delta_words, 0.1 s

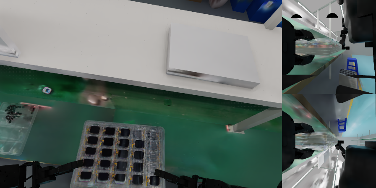R 155 796 28, -95 0 31, 0 -100 0, 58. L -167 796 61, 95 0 30, 0 100 0, 57. Camera 912, 10 88 47, 99 -11 0

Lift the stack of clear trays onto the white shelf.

R right 2 up 13 away 6 tipaway 0 close 41 L right 2 up 13 away 7 tipaway 0 close 41
